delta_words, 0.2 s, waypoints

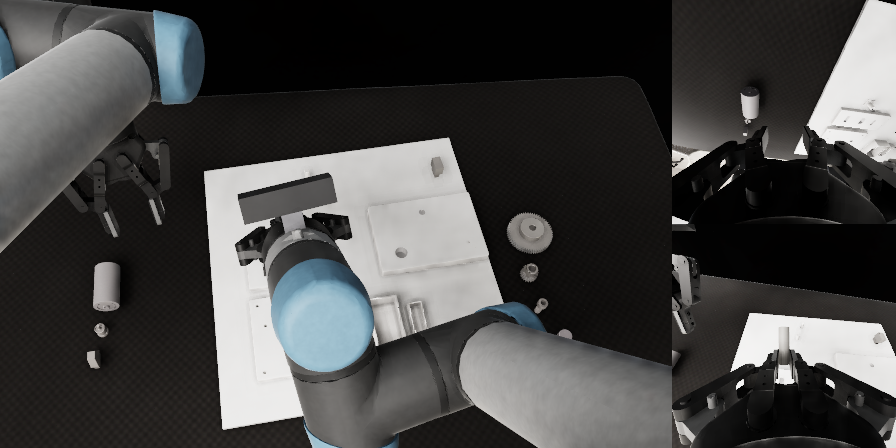R -60 632 366, -17 70 70, 96 -2 26, 14. L -253 644 384, 16 86 -48, 94 1 33, 44. Camera 760, 0 87 50, 100 0 0

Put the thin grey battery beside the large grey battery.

R left 59 near 6 tipaway 3 ccw 1 tipleft 2 close 14 L right 3 up 2 away 1 open 1
